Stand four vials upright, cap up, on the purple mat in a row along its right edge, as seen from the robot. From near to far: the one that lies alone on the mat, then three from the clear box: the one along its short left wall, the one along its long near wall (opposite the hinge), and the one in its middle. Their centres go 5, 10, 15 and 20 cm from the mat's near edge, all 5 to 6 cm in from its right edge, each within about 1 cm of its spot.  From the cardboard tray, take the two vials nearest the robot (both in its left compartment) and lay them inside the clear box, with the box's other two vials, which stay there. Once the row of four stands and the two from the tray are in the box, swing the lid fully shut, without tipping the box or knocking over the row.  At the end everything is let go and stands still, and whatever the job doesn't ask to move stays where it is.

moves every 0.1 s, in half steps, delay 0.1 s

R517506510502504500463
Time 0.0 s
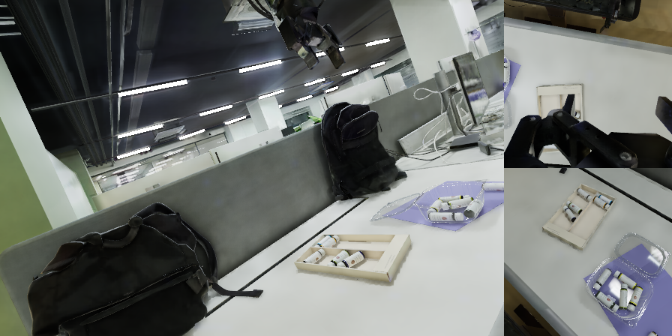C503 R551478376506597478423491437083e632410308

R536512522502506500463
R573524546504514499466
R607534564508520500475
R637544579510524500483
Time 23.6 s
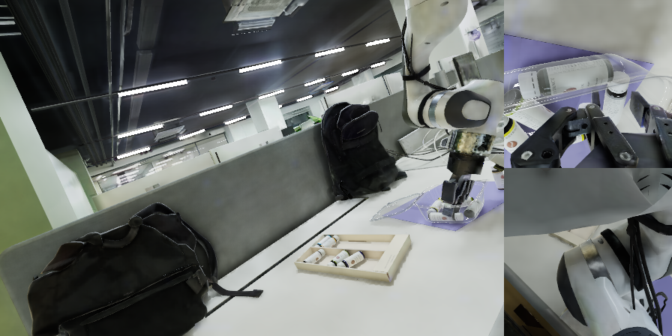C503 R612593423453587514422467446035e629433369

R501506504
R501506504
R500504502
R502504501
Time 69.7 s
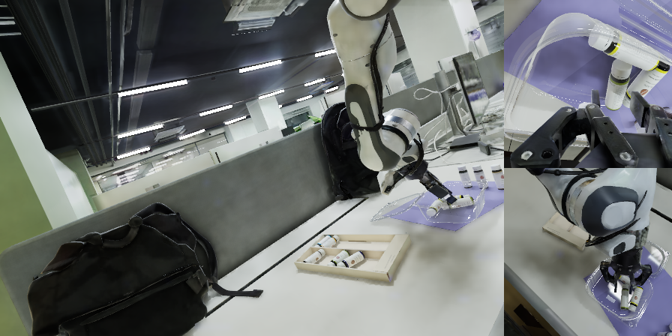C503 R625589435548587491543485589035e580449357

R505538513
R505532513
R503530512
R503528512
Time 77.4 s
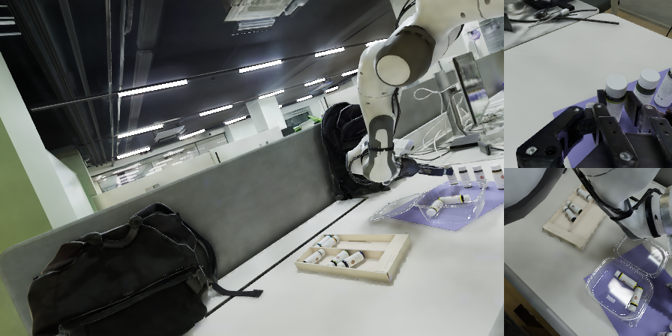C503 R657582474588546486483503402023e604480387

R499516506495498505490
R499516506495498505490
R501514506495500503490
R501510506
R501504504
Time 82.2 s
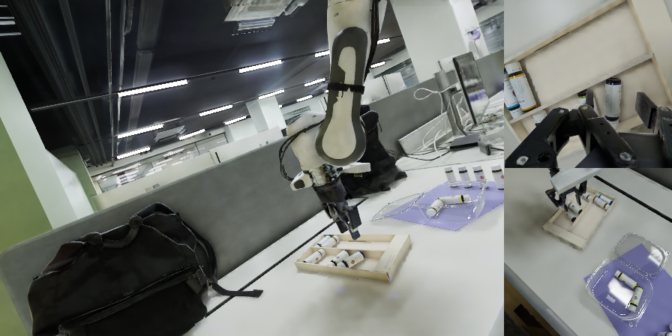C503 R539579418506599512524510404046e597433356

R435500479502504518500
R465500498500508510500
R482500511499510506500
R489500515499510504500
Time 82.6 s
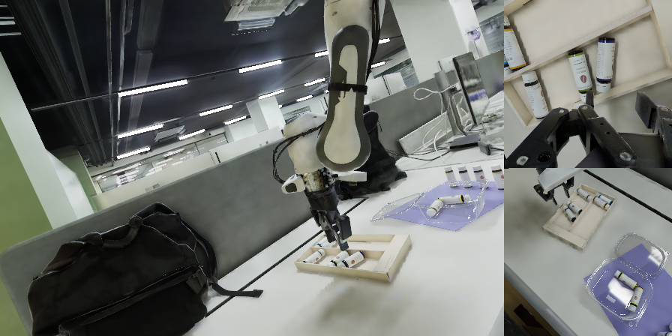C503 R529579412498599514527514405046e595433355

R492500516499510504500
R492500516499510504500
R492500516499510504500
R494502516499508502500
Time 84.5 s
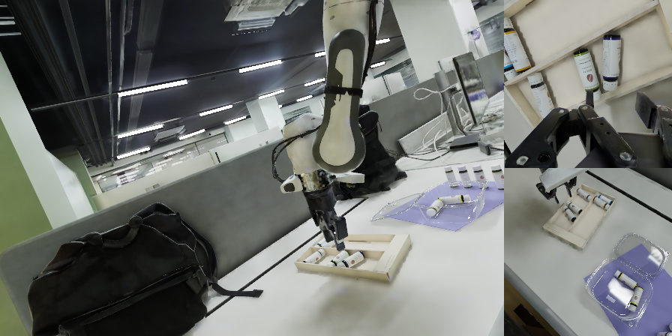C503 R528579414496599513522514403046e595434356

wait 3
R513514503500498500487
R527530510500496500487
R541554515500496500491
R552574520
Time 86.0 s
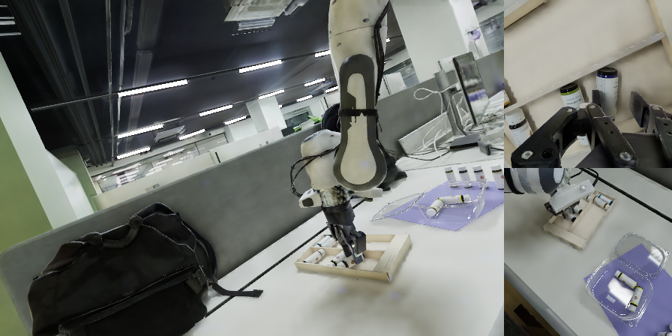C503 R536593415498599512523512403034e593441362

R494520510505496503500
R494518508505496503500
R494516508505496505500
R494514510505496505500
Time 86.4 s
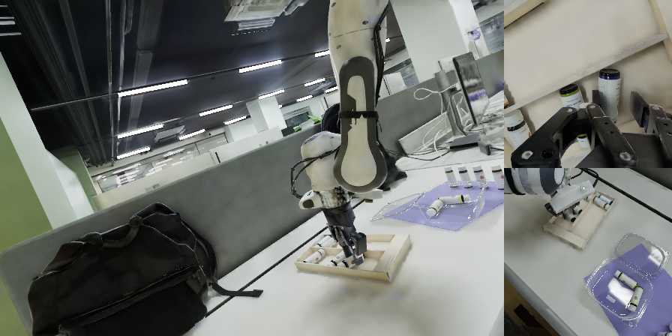C503 R536594415498599512523512403034e592441362

R496514509505496505500
R496514509505496503500
R497512505
R497508503
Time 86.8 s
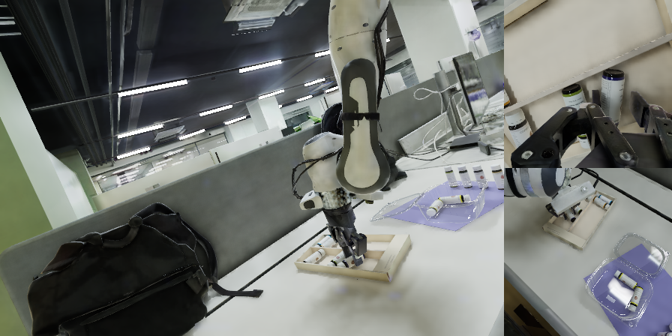C503 R536595416497599513525513404034e592442362

R496504501
hold
hold
hold
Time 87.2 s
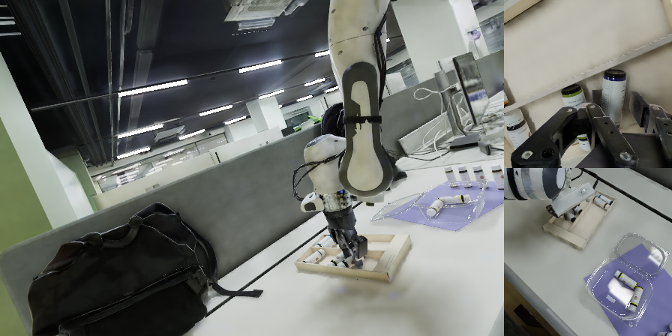C503 R536596416496599514525514404034e591443363

hold
hold
hold
R502498500498500500466
R502498500498500500466
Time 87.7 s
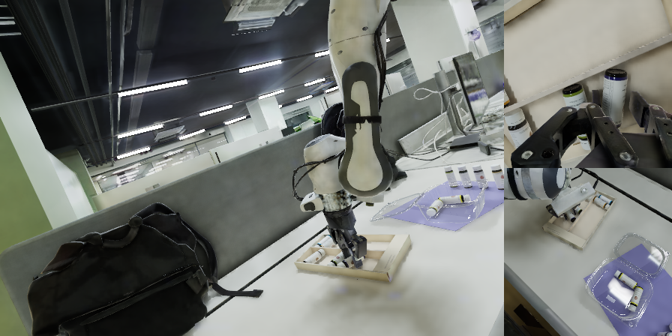C503 R536596416496599514525514404032e591443363

R502498500498500500469
R502498500498500500477
R502498500498500500477
R501498498498500500477
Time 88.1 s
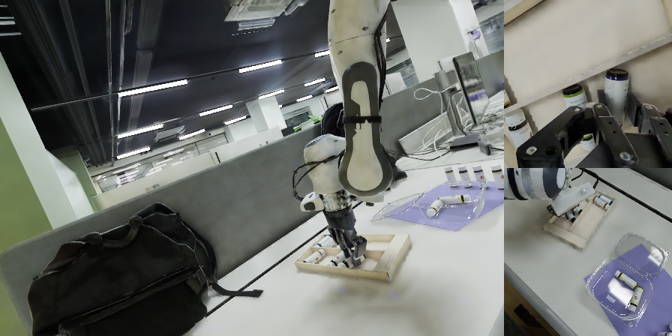C503 R536596417496599514524514404023e591443363

hold
hold
hold
hold
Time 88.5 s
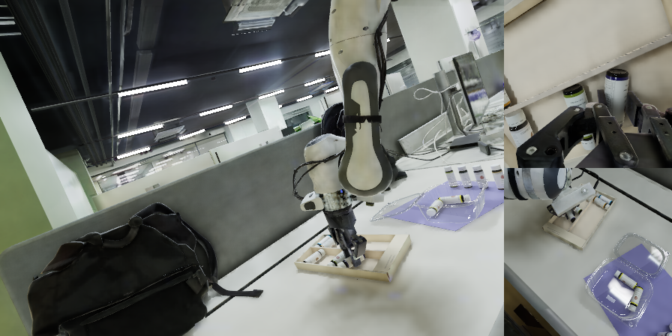C503 R536596416496599513524514404023e592443363

R501478498
R503456497
R527420500498518500490
R551388500496538501490
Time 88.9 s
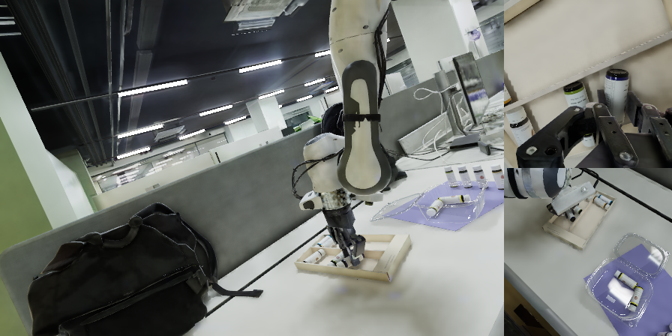C503 R535594417495599513524514404023e593441363

R601384502492560502490
R640394500489574505490
R670418497489578505490
R682440496489580505490
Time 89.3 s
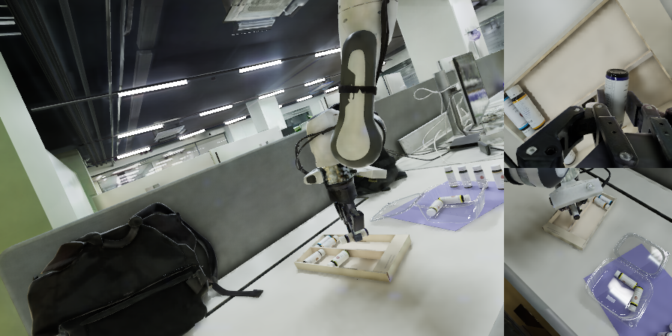C503 R547581421496599511497511401023e602432359

R684456496488578503490
R678466495490576502490
R673472499490574502490
R672476503492574502490
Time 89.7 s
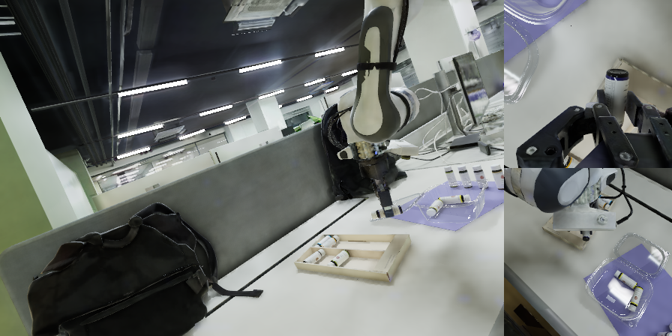C503 R576576423498600506461505408023e614425355

R670482505492572500490
R667486508494570499490
R648490509494560499490
R629492507496554501490
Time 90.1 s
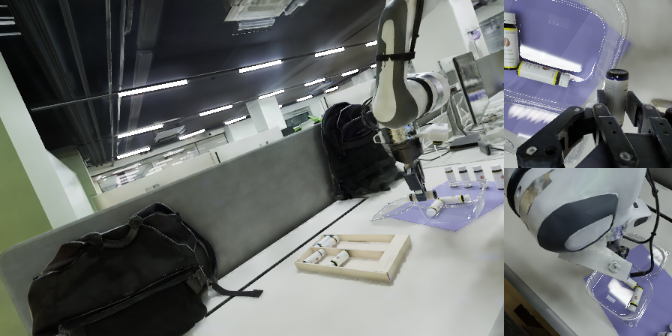C503 R603576426500600502432502426023e622422354

R590492505496540501490
R560492502498530500490
R527492500498520500490
R508492498500514500490
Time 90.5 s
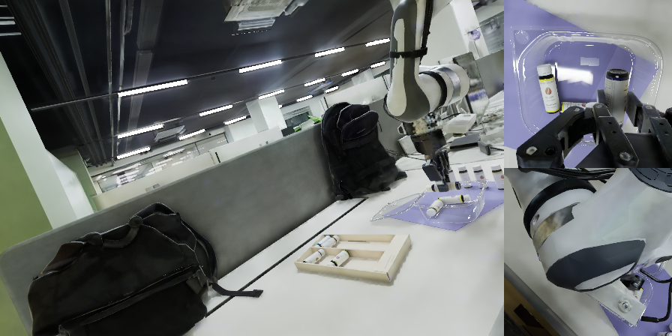C503 R618576427500600501420501439023e627422355

R499492496500510500490
R497490497500508502490
R497490497500508502490
R498490499500506500490
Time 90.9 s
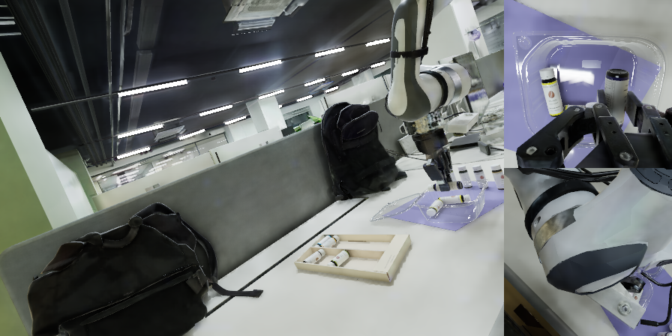C503 R619576427500600500419500441023e627422355

R498490499
R497492497
R500492498
R500494498
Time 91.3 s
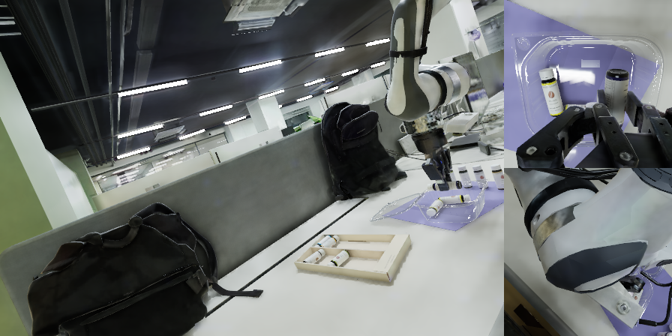C503 R618576427500600500418500443023e626422354

hold
hold
hold
hold
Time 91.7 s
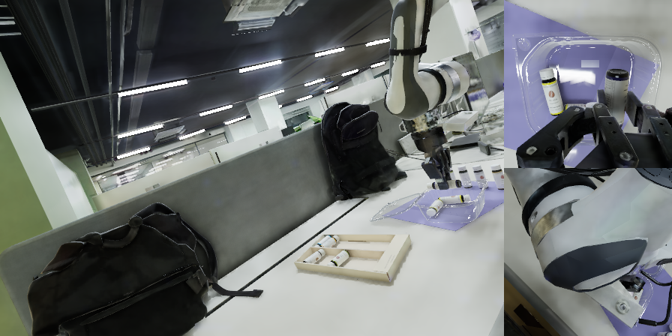C503 R618575427500600500418501443023e626421354

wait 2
R504522499
R506544499
R508570498
R509594502
R508598506
R506594509
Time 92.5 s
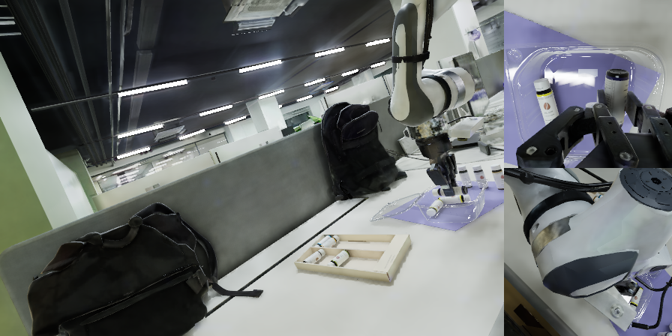C503 R619581424501600499417500444023e626424358

R504576516
R501560520
R499546523
R499536523505498503490
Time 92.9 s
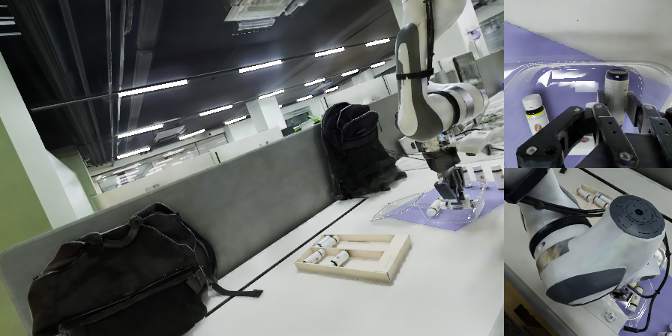C503 R620590423501600498417500444023e625429364

R499530521505498503490
R498526519
R498524519
R498522519
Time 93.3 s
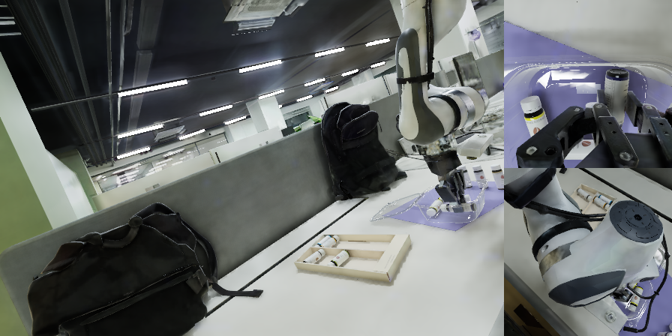C503 R620592423501600499417500444023e625431366

R498520519
R498520517
R498520517
R499518513
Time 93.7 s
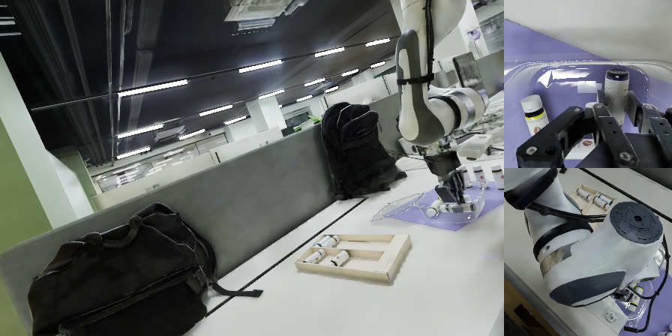C503 R620593424501600499417501444023e625431367

R498514509
R499508506
hold
hold
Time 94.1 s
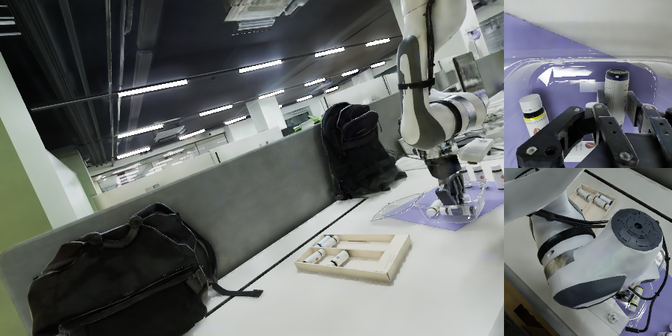C503 R620595425500600500418500443023e626433369

R500494498
R500496498
R499496496
R501496496
R501496496
R501496496
R501496496
R501496496
R501496496
R501496496
R501496498
R500496498
R500496498
R500496498
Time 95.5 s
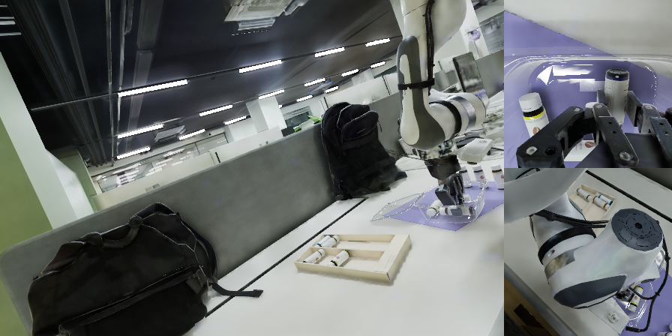C503 R620595425500600501418500443023e626433369

hold
hold
hold
hold
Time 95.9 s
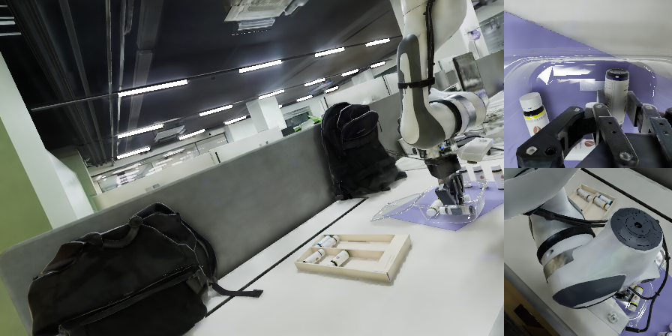C503 R620595425500600501418500443023e626433369

hold
R500500500500500500514
R500500500500500500510
R500500500500500500510
hold
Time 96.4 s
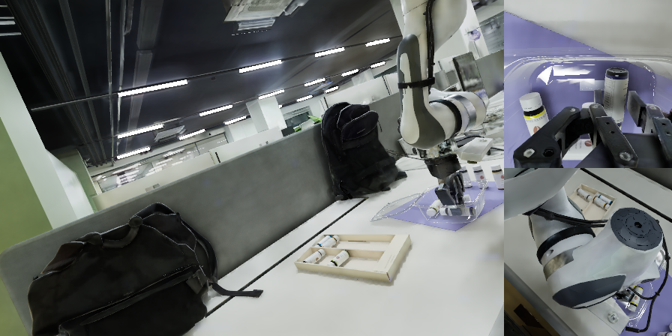C503 R620595425500600501418500443031e626433369

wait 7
R500482500
R500462500
R496436499
R493416498
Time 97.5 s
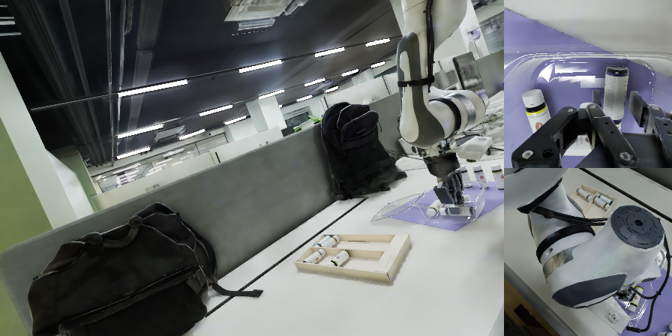C503 R620593426500600501418501443033e626431367

R457402494498514499500
R422394493498526499500
R378410491498554499500
R352428491498578500500
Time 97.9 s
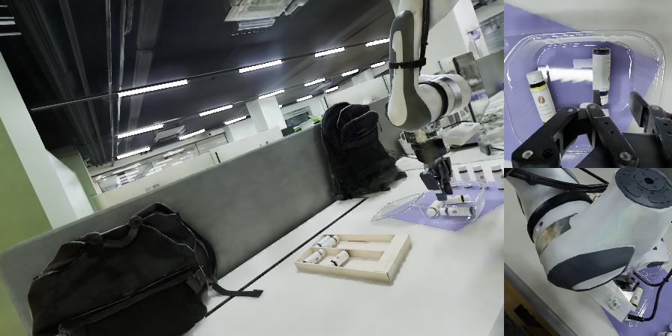C503 R613580427500600501414500449033e624425358

R339454492498594500500
R337474499498602499500
R337490507496606499500
R338502513496608499500
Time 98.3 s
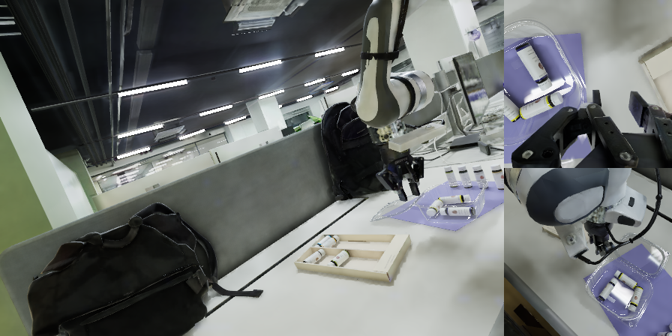C503 R587571424499600502400499492033e615421350

R338516519495608497500
R338530521497608497500
R337544526497606495500
R335552526497604495500
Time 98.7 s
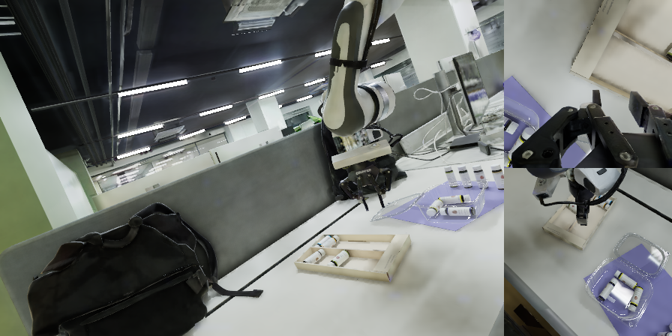C503 R562569423498600501410497544033e604424348

R352558528497590495500
R369562530497578495500
R408556529499556494500
R439550529498540492500
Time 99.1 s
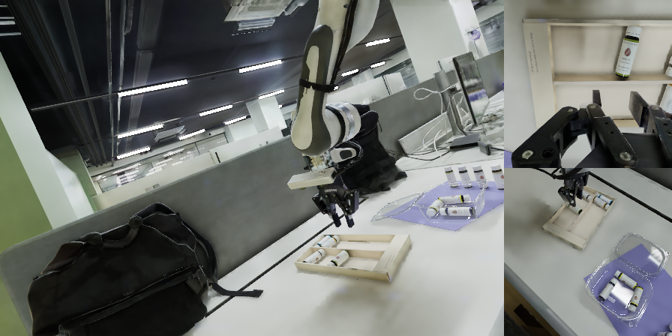C503 R539574423498600501437498578033e592432350

R469540526498524492500
R487530524499516494500
R497522519499510494500
R501520514499506496500
